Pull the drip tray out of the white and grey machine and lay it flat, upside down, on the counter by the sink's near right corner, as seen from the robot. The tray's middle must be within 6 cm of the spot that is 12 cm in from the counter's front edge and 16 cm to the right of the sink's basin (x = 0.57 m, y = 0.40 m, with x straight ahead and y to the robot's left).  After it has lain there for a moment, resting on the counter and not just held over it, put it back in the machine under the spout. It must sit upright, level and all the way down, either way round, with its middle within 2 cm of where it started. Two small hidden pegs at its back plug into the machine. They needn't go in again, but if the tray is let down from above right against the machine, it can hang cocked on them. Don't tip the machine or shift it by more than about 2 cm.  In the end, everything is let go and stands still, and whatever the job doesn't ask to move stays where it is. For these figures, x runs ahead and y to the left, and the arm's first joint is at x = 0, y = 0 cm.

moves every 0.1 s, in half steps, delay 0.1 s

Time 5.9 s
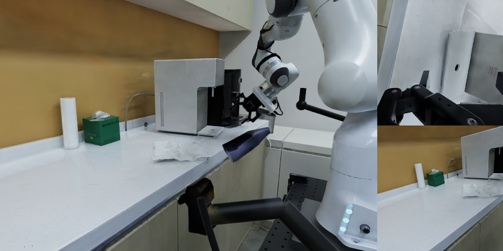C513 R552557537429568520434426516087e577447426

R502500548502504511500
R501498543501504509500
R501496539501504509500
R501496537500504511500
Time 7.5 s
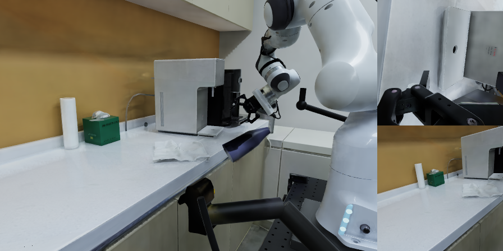C513 R554558547425561524441421519087e579454434

hold
hold
hold
R495512524500500504483
R489526547504500508483
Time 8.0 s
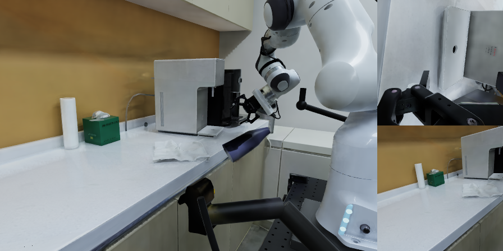C513 R554558547425561524442421519087e579455434

R484542571504498512466
R483554581504498512475
R487554576505498510483
R487552570505496508478
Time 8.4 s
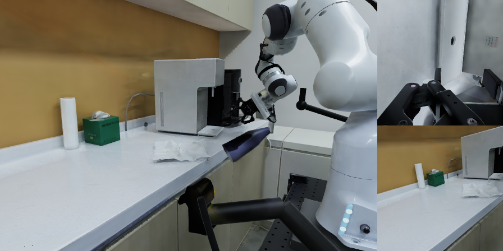C513 R551562555421556525447417518055e580461440

R486542561505496508486
R487534553504496506487
R488528545504498506500
R489524536503498503495
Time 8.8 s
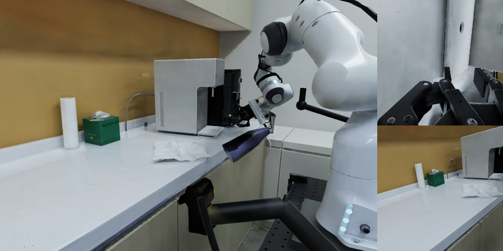C513 R549569562419552525450415517037e581471446

R490520528503498503495
R490518522
R491518518
R492516516
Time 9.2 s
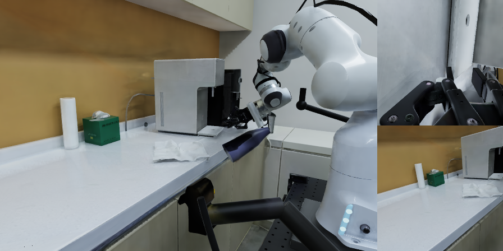C513 R548572566418551525452414515032e582477449

R492516516
R494514515
R496510511
R498506510
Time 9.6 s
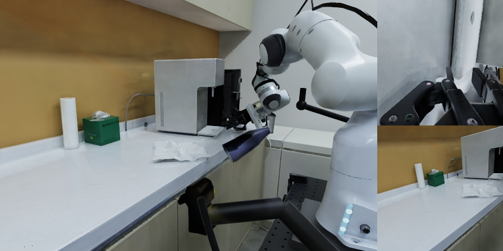C513 R547574567417550525452414515032e582480450

R499502508
R500500506
R500500506
R499500504
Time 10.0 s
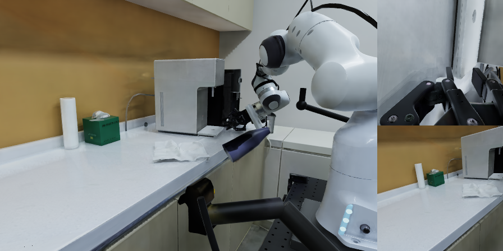C513 R547575568417550525452414515032e582480450

hold
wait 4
R501506503
R500512504
R500518504
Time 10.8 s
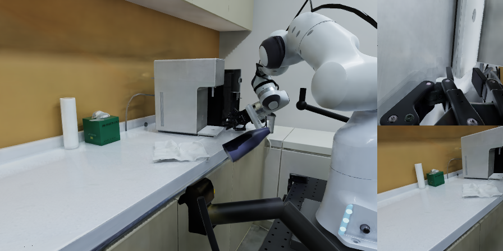C513 R547575568417550525452414515032e582481451

R500520504
R500518506
R498514506
R494514504
